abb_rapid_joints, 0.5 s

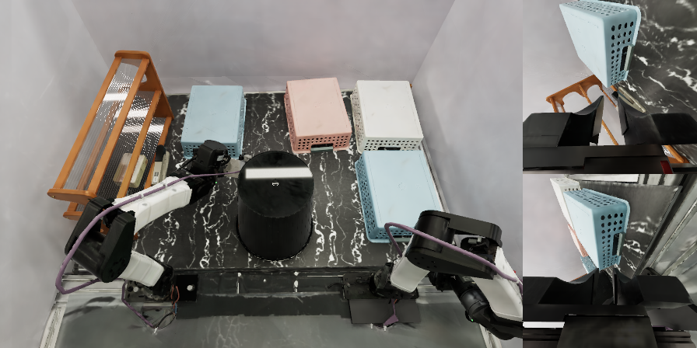R joints -119 83 39 -80 -48 -43, 62 -421 101, 83 -4 -55, -56 -2 -83, 27. L joints -32 83 45 -3 -25 71, 371 201 132, 81 2 -59, -59 1 -81, 25. Camera -180 4 940, 51 2 -86, -1 -100 -2
T_ROB_R: MoveAbsJ [-119.2,82.7,39.5,-79.7,-47.9,-43.0], vmax, fine, tool0;
T_ROB_R: g_MoveTo 27.3;
T_ROB_L: MoveAbsJ [-31.7,83.1,45.1,-2.7,-24.7,71.2], vmax, fine, tool0;
T_ROB_L: g_MoveTo 25.5;

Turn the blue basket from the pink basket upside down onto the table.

T_ROB_R: MoveAbsJ [-119.9,80.1,42.2,-87.6,-45.0,-43.9], vmax, fine, tool0;
T_ROB_R: g_MoveTo 26.5;
T_ROB_L: g_MoveTo 26.3;
